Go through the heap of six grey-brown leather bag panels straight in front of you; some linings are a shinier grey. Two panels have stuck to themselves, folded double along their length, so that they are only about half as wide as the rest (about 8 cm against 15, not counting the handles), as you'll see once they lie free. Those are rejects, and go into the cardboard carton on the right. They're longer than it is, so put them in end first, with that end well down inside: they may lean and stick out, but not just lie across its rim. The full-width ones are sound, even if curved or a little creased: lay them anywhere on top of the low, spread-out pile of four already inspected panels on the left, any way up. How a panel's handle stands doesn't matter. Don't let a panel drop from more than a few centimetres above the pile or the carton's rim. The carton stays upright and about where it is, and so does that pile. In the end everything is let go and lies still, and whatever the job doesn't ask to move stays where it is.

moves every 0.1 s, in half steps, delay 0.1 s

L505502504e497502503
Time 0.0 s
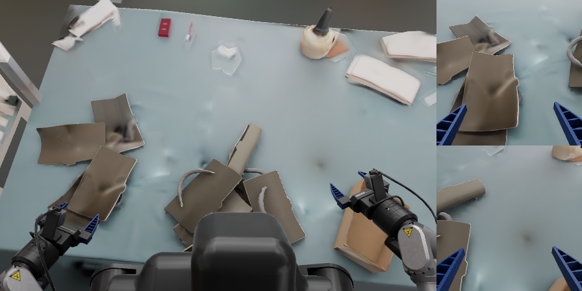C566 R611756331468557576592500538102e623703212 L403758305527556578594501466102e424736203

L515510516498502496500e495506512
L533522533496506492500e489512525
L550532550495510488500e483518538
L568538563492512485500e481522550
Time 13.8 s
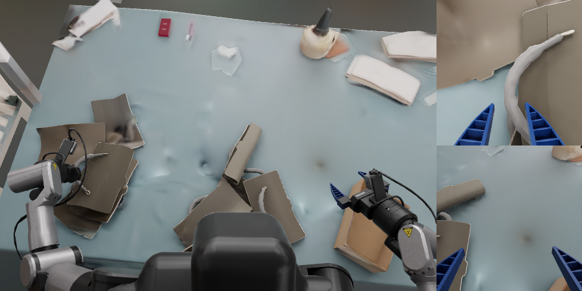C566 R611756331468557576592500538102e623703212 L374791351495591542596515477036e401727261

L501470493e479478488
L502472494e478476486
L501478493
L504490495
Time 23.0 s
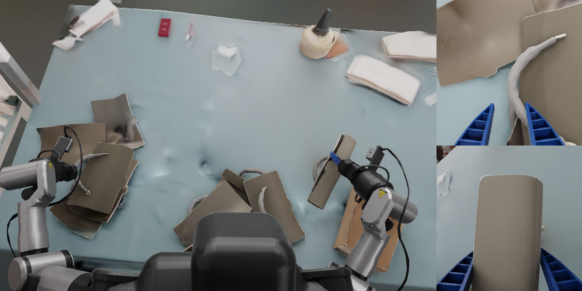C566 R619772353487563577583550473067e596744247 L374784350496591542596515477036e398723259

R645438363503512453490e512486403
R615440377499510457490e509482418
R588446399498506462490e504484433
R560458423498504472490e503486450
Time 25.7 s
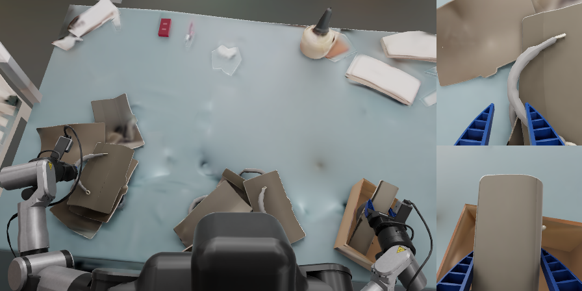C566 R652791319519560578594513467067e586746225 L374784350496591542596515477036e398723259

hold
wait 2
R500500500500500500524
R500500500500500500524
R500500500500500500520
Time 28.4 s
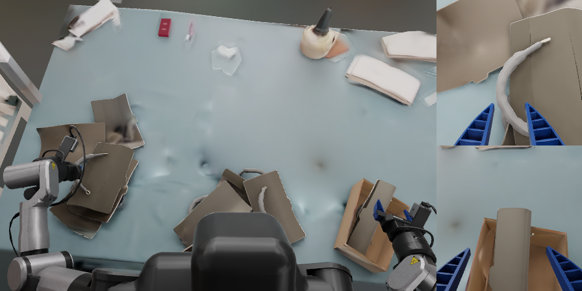C566 R650767311519560578594513467088e591740214 L382784351502591542595512470036e398723258

L710512460492554472500e494498482
L740514421487560466500e493498481
L752510378481564460500e494498479
L745500338474564457500e494498479
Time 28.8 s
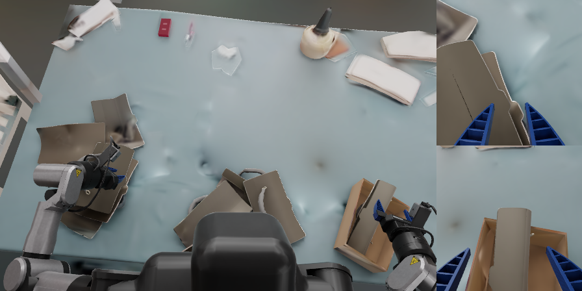C566 R650767311519560578594513467088e591740214 L426786340537588529576489436036e396723255

L723482311469560456500e494496479
L688466303470554459500e494496479
L644456318471544463500e496496481
L599456353476534469500e496496486
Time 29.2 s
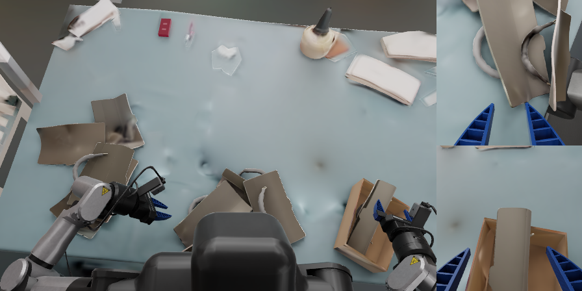C566 R650767311519560578594513467088e591740214 L470780304567574492538456418036e395722251

L554472409486520483500e496498492
L521490463494508495500e500500497
L504498493
hold
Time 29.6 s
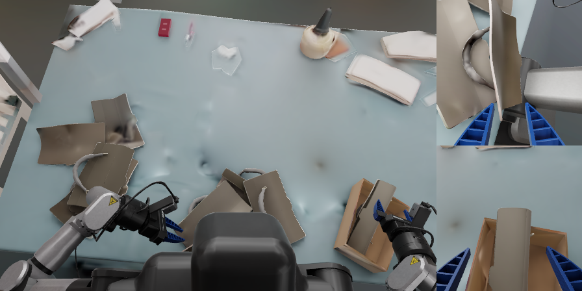C566 R650767311519560578594513467088e591740214 L480776288573565477522446419036e395722249

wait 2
L512516505498498499500e509514502
L539558512500494497500e533546507
L579604512500494497500e562580516
L609624498498500499500e583590523
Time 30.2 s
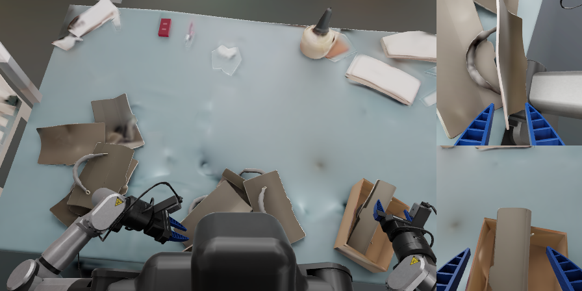C566 R650767311519560578594513467088e591740214 L485784290573564479524446420036e399728250

L616612483498506499500e587580527
L586572482500506500500e564550517
L540530490e528520508
L510506498
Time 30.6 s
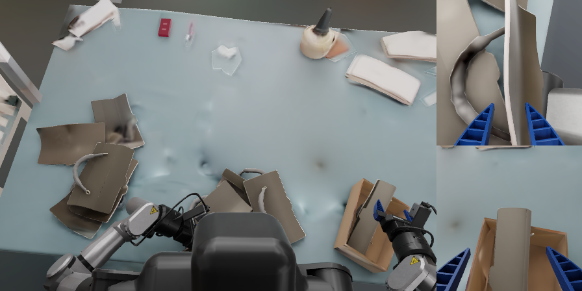C566 R650767311519560578594513467088e591740214 L503802287573564477522445419036e413741254

hold
hold
hold
L499500502500500500464
L499500502500500500464
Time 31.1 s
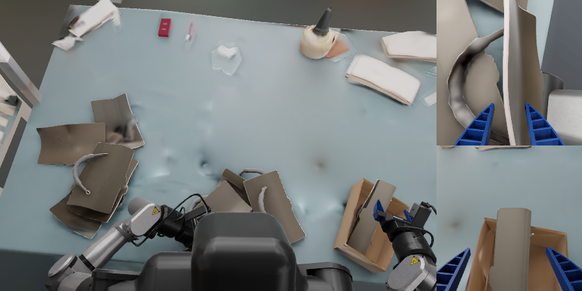C566 R650767311519560578594513467088e591740214 L503803287573564477522445419029e413741254

L500500500500500500478
L500502503500500500495
L500502503500500500495
hold
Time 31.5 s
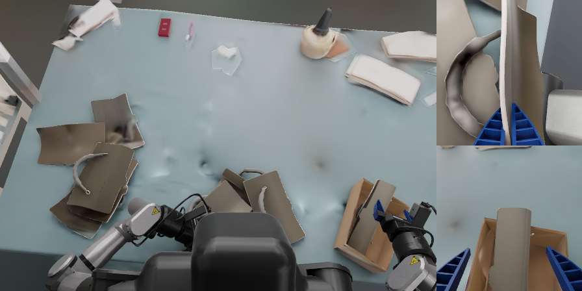C566 R650767311519560578594513467088e591740214 L503803287573564476522445420006e413741254

hold
hold
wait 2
L498476512e494494508
L494418535500498497496e478476526
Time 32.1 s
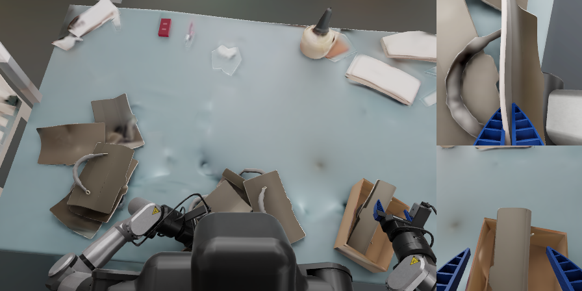C566 R650767311519560578594513467088e591740214 L503802287573564476522445420006e413740255

L491352550e463454544
L486322541e456442552
L486338517504504501496e460442544
L487394500503504503496e474458528
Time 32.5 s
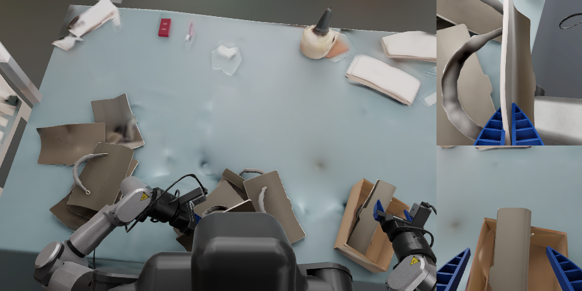C566 R650767311519560578594513467088e591740214 L501775295574563477523444420005e407733262

L494456495e488480511
L498490496
L500498494
L502498494
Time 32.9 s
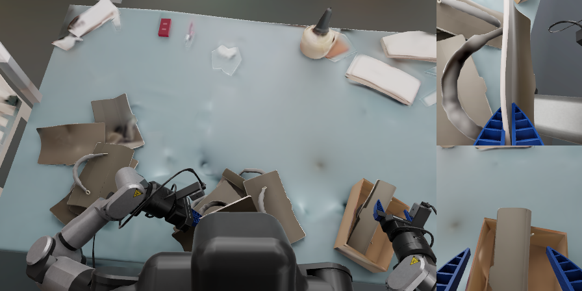C566 R650767311519560578594513467088e591740214 L500766295573565477523446419005e404728265

L502498494
L502498494
L501498496
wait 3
L498502514502496501496e500500500
L493504557503480503496e504502501
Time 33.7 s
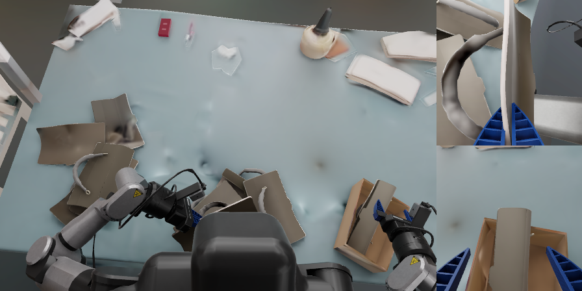C566 R650767311519560578594513467088e591740214 L500765295573564477523445420005e404728265

L481506618505458504496e506506502
L463502671506438502496e510510503
L433498708506422500496e512512505
L396490734504408495496e515514504
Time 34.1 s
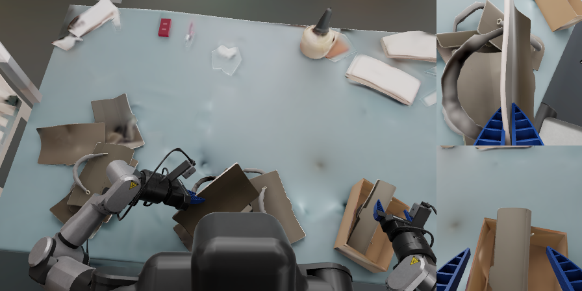C566 R650767311519560578594513467088e591740214 L494767321575566504550447431005e405730266

L351486741502396491496e516514506
L312482728500390487496e519516506
L274486699498388480496e519516506
L246496660499390476496e519516506
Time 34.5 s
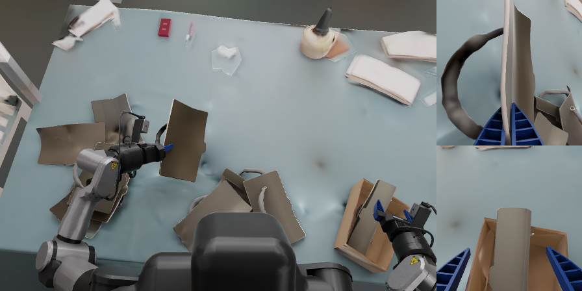C566 R650767311519560578594513467088e591740214 L462765368556562555580442483005e409733267

L233514614499392473496e519516503
L240530565497398469496e520516501
L259546521497408469496e518516500
L288558491498418472496e516514500
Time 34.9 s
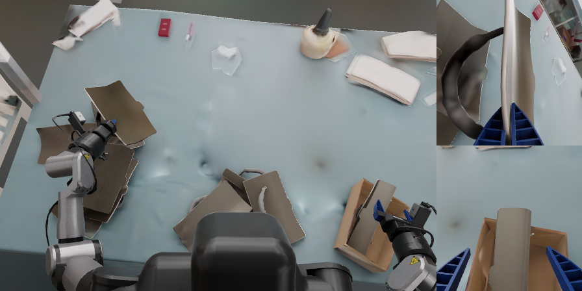C566 R650767311519560578594513467088e591740214 L409769388514556582557428540005e412736267

L326564470498430475496e516512500
L368560461497446479496e513510500
L409550465497460485496e510508501
L448528477499476492496e506504500
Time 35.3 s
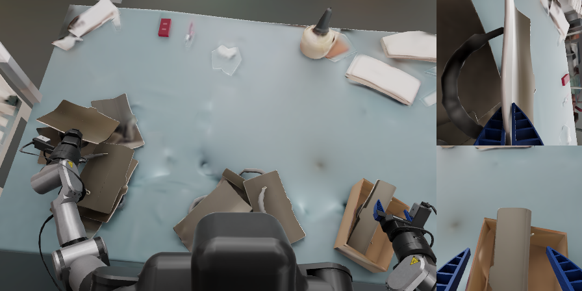C566 R650767311519560578594513467088e591740214 L376781382485558580521423560005e415738267

L481510492501492496496e503502500
L494502498
hold
hold
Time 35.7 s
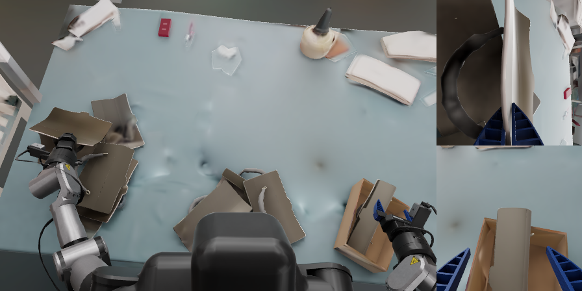C566 R650767311519560578594513467088e591740214 L371784380482559579515422561005e415738267

hold
L500512503e505500504
L502544504e508500512
L503570500e511498518
L504564495e508498515
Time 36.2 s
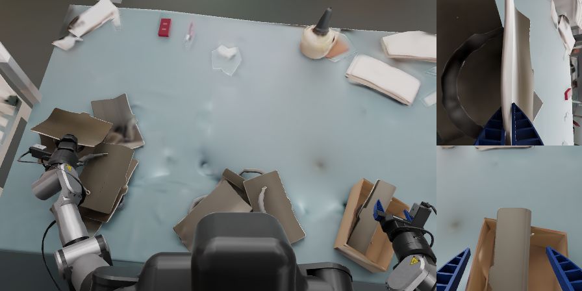C566 R650767311519560578594513467088e591740214 L371789381481558579515422560005e416738269

L501530498e504498508
L502508501
hold
hold
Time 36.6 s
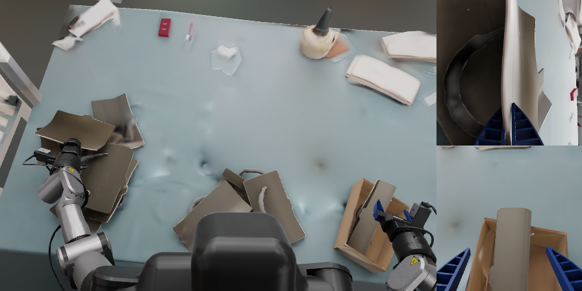C566 R650767311519560578594513467088e591740214 L371795380482558579515422561005e417738270

hold
L501502498499500502528
L501502498499500502528
L501502498500500500521
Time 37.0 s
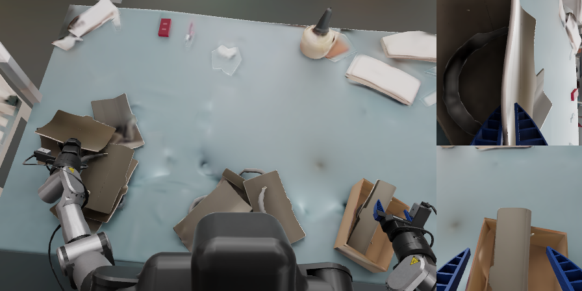C566 R650767311519560578594513467088e591740214 L371794380481558579515422561020e417738270

hold
hold
hold
hold
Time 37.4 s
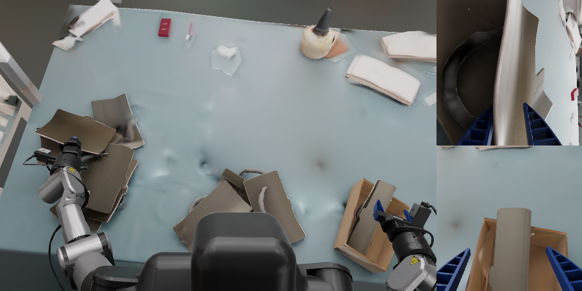C566 R650767311519560578594513467088e591740214 L371795380481558579515422561032e417738270

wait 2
L501490493
L504482485
L504480480
L504480477
L502478479
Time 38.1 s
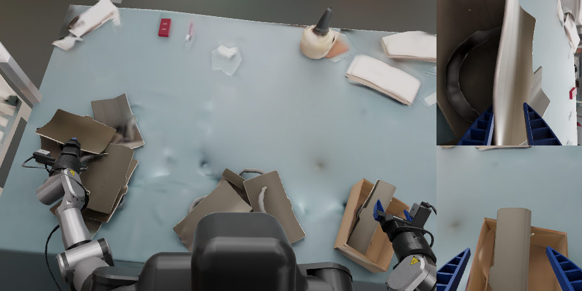C566 R650767311519560578594513467088e591740214 L372791377481558579515422561032e418740266

L504478480
L503484484e519516493
L501482490e523514501
L501474496
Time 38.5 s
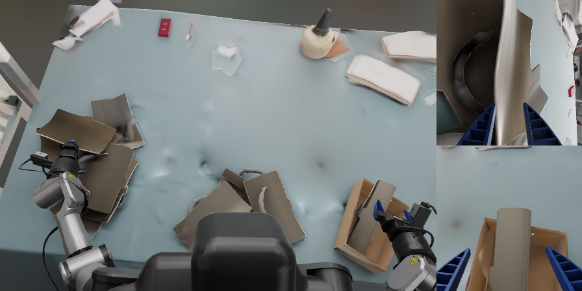C566 R650767311519560578594513467088e591740214 L373788374481559579515422561032e419743262

L500466497
L500470494
L501472493
L500470494e518506510
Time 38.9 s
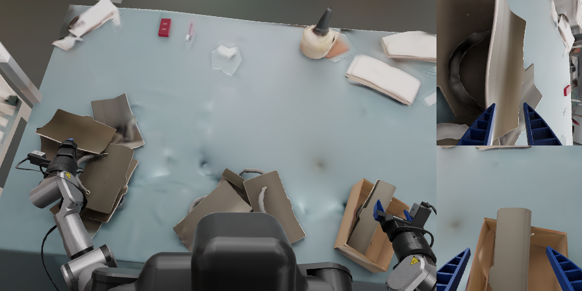C566 R650767311519560578594513467088e591740214 L374782373481558579515422561032e420744262

L497478495e522508514
L500486500
L500494500
hold
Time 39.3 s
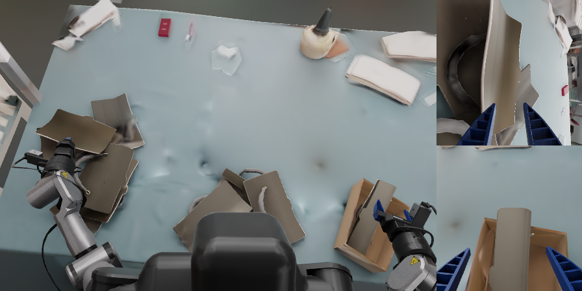C566 R650767311519560578594513467088e591740214 L373779372481558579515422561032e423745263

hold
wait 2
L509500505499504502500e499498502
L534500513497516503500e496498502
L572502524496530507500e493496502
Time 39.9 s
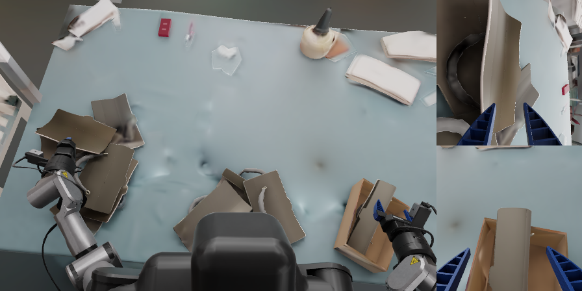C566 R650767311519560578594513467088e591740214 L375779372483559579517422561032e422745263

L605504528494544510500e490494499
L638512523493558515500e487494500
L661520511491568516500e486492498
L684532491490576515500e484492497
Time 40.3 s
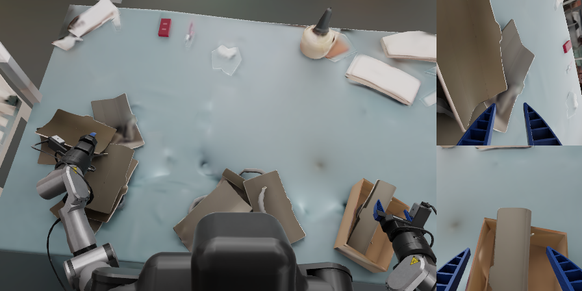C566 R650767311519560578594513467088e591740214 L398780377506561579543427553032e421743263

L694540465490582515500e484490497
L696550436490586512500e483490496
L691554408491588508500e483490496
L678554383490586505500e482490493
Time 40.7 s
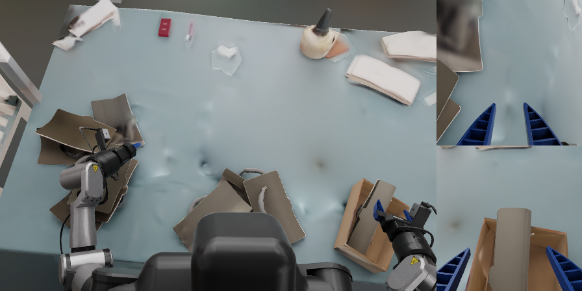C566 R650767311519560578594513467088e591740214 L438788369542567561573435521032e418742262

L658552364492582501500e482490493
L634546354491576495500e484492494
L609540353490568494500e487492494
L585528362491558492500e488492495
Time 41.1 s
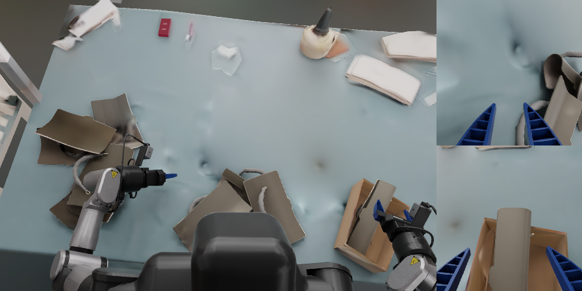C566 R650767311519560578594513467088e591740214 L472797338570568520571434477032e414740261

L563518383492546491500e490494494
L539512410494534492500e491496495
L521508444497520495500e494496498
L507504477497508497500e497498497
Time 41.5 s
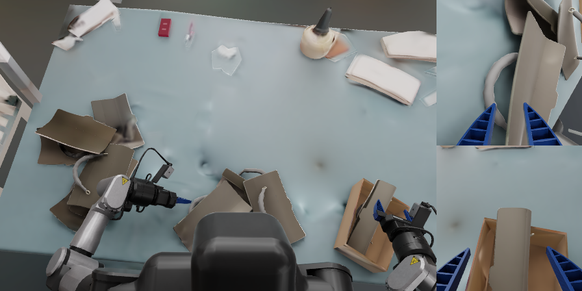C566 R650767311519560578594513467088e591740214 L481800321576565500560429463032e413739260

L500502494
hold
hold
hold
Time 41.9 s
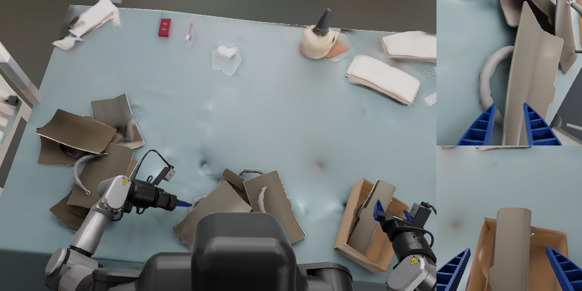C566 R650767311519560578594513467088e591740214 L482800319577564498559428463032e413740260

L525524495e515512497
L571562487e545532499
L588570480e555536500
L553536484e530520499
L513510498
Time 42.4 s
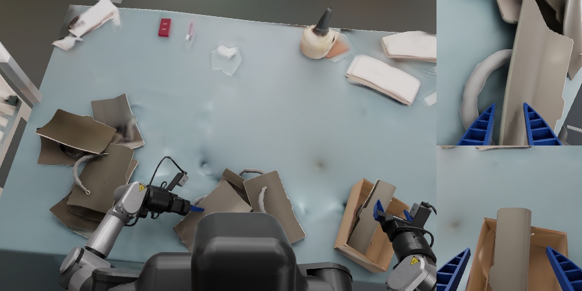C566 R650767311519560578594513467088e591740214 L493810317577564497559428463032e420744260

hold
hold
hold
L499502502502500501468
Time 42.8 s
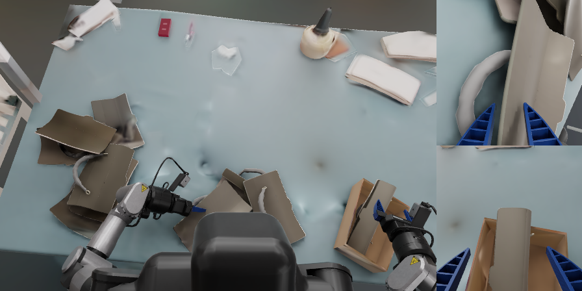C566 R650767311519560578594513467088e591740214 L494810317577564497559428463032e421744261

L499502502502500501468
L498500499500500500481
L496504499499498502493
L494504500499498502495
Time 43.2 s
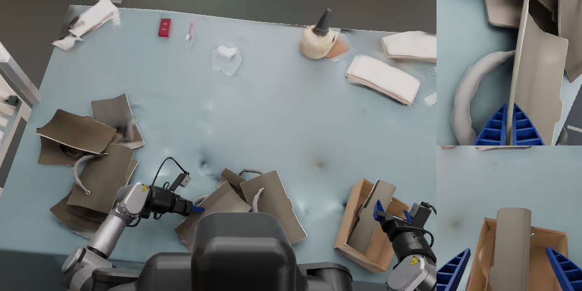C566 R650767311519560578594513467088e591740214 L495810317577564498558428463006e421744261

L494506500
L494506500
L494506500
L494504500
L494504500
L494506500
L494506500
L494504500
L494504500
L494506500
L494506500
L494504500
L494504500
L494506500
L494506500
L492494504e494498498
L487464510500498500497e481490497
L479424519501496498497e466480497
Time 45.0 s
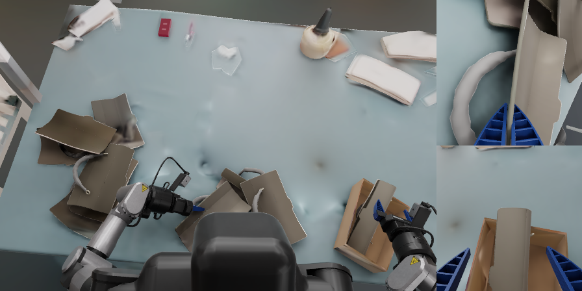C566 R650767311519560578594513467089e591740214 L494808317577564497558428463004e420744261

L476392519503496497497e454470495
L478376507e450464494
L479378490e450462494
L484392479502504501498e455464494
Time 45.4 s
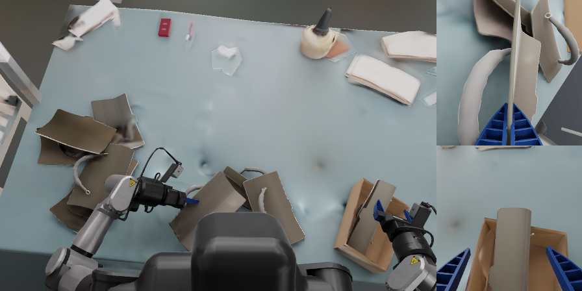C566 R650767311519560578594513467089e591740214 L490787319578563499559427465003e412738260

L488416474502504504498e465468494
L493448481e479480498
L498478490e491492498
L498494496
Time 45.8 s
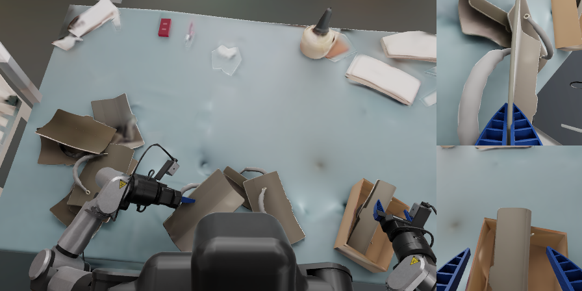C566 R650767311519560578594513467089e591740214 L488773315577564499559429463003e405733259

L501496498
L501496498
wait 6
L492500509500498500498e500500503
L477498536500488497498e500500500
